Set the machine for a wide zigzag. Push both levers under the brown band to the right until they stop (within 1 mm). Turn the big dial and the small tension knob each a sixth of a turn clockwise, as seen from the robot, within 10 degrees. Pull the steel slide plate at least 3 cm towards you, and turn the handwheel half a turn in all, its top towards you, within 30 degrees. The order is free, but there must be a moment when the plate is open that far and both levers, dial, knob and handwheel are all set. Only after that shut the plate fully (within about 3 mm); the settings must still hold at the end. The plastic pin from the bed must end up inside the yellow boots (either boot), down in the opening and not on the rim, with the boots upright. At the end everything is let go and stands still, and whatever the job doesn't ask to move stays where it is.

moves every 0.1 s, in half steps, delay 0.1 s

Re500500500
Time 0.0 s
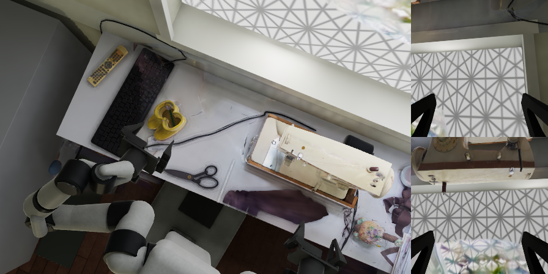C586 R573722204538562569413499549089e560737105 L469723267542562566415500553089e389739211

R501500503e504500501
R504498506501498503500e505500504
R506498511e510498508
R507496514502498505500e512498509
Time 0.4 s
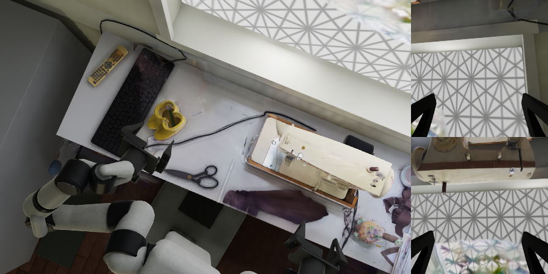C586 R574723205537563569413498549089e561737106 L469723267542562566415500553089e389739211

R508494518504498506500e515498512
R509494521502498505500e518496514
R510492523502496505500e519494516
R510492528504496506500e521492517
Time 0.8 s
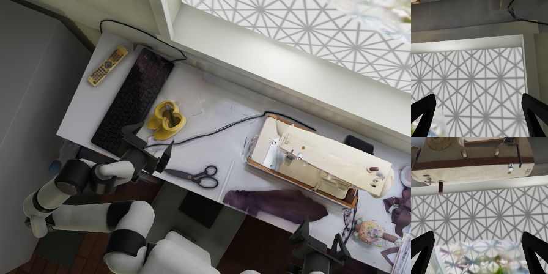C586 R576722209534563570412494548089e564736109 L469723267542562566415500553089e389739211

R512490530504496506500e522492520
R511490532504496506500e526490521
R512490535503496508500e527488524
R511488537503496508500e527484524
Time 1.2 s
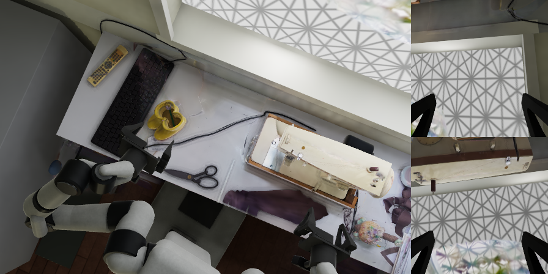C586 R579722215529563572412488546089e569734113 L469723267542562566415500553089e389739211

R510488540502494505500e528482526
R510486540502494505500e528480526
R509484542502494505500e528476528
R506484543502494505500e528474528
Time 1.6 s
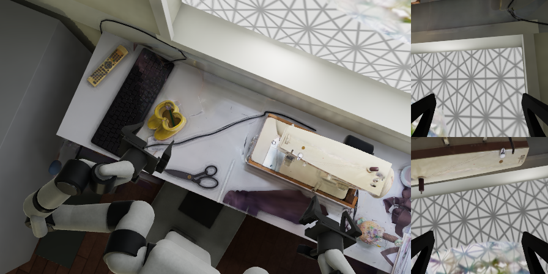C586 R580721223523564573411484542089e574731118 L469723267542562566415500553089e389739211

R506484543502496507500e526472527
R505484543502496505500e526468527
R504484545500496504500e524464527
R502488544499496504500e523462529
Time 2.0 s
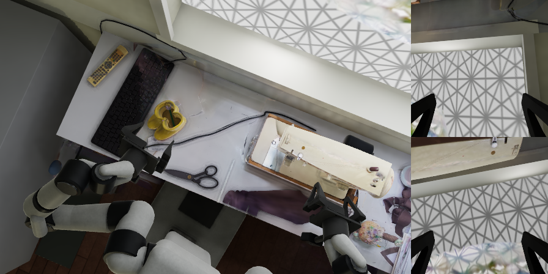C586 R581720232517566573411479540089e579725123 L469723267542562566415500553089e389739211

R501486541499496502500e519458527
R499484540499496502500e518456524
R498488538497496501500e516454524
R497488535497496501500e513452522
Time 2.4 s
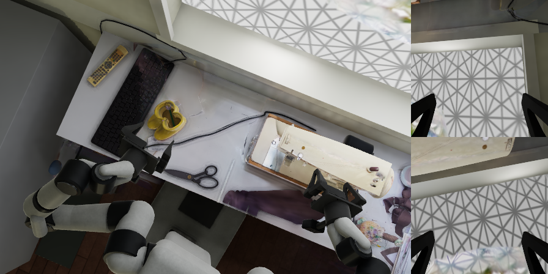C586 R581720240513568572410478537089e583718128 L469723267542562566415500553089e389739211

R496488533496496499500e510450519
R497492529e506448517
R497490525497500497500e502448512
R496498520494500498500e500446511
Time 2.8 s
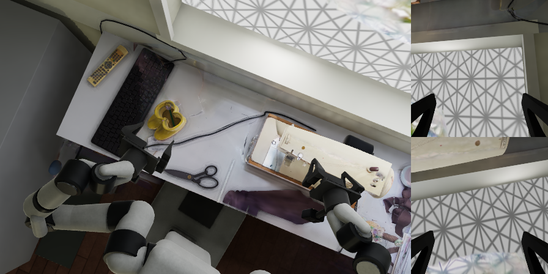C586 R579720246512571570409479537089e584708132 L469723267542562566415500553089e389739211

R495500517494498498500e496446509
R499496513496500494500e492446503
R500498506496502494500e489448500
R499500502496502494500e486450497
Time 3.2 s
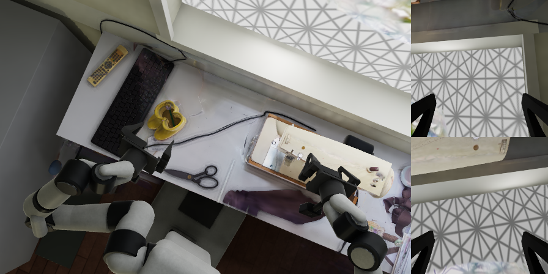C586 R578723249513574566409483537089e583698133 L469723267542562566415500553089e389739211

R499504497496500494500e483452493
R500504494496502494500e480454490
R504504489496504494500e479456487
R504506484497504492500e476458484
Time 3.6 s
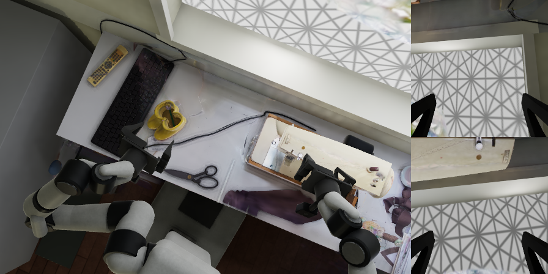C586 R576727247515577562408487538089e580690132 L469723267542562566415500553089e389739211

R506508481498504493500e473460481
R505510476498504495500e472464478
R504512474496504494500e470468477
R503512471498502493500e470470477
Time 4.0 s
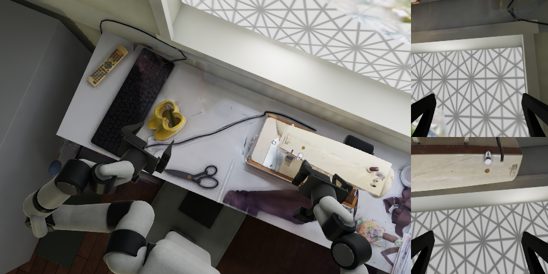C586 R576732242519579558409492541089e575683128 L469723267542562566415500553089e389739211

R507508472500502494500e469474475
R507512466498504493500e468476472
R503516465498504495500e468482472
R507510466500504494500e469484470
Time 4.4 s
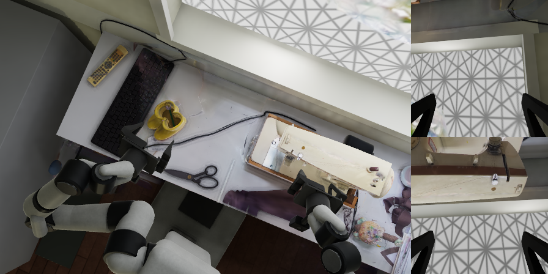C586 R576737235522580556409496542089e569679124 L469723267542562566415500553089e389739211

R507514466500504494500e469488470
R504518463e469490470
R501516464501504496500e469494470
R505514465501504496500e471496471
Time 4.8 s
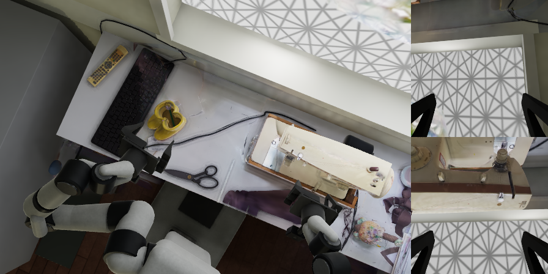C586 R576742228526579555410499544089e563677118 L469723267542562566415500553089e389739211

R500516468e472498474
R497518469e474500474
R501516470501504496500e475502475
R501514470e477504476
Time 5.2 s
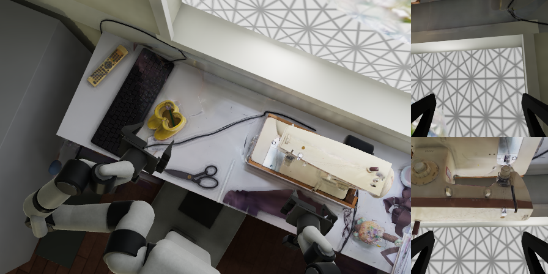C586 R574747221527579555410500544089e558677113 L469723267542562566415500553089e389739211

R498516473e477506476
R494516476e480506479
R494516478e481506482
R497512481e481506482
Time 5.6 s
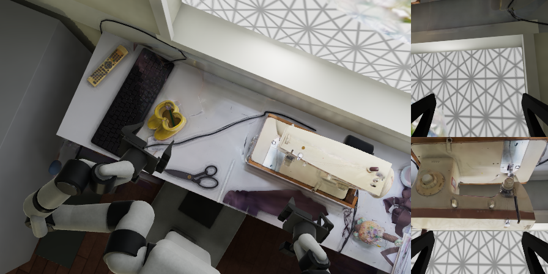C586 R573751216528579554411501545089e555678109 L469723267542562566415500553089e389739211

R496514483e484506485
R501508487e488506487
R503508488e489506489
R500508489e491504490
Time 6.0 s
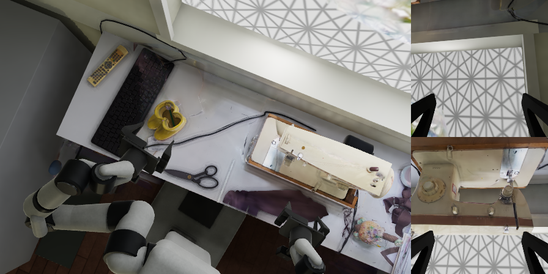C586 R571754213528579555410501545089e552679107 L469723267542562566415500553089e389739211

R501506492e492504493
R503500497e496502494
R505500498e497502497
hold
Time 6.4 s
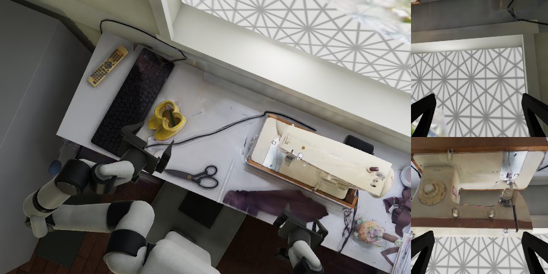C586 R571755212528579555411501545089e551679106 L469723267542562566415500553089e389739211

hold
hold
hold
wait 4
R499510508502498494460
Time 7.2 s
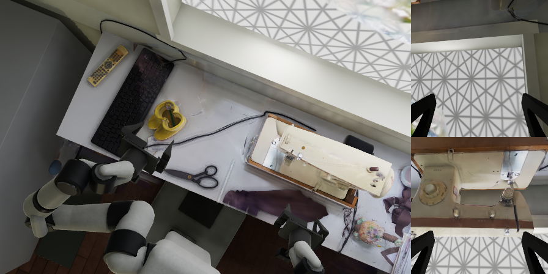C586 R571755212528579555411500545089e552679107 L469723267542562566415500553089e389739211

R497520518502498490460
R488538530500494485465
R484550541498492478485
R479562543497492475500
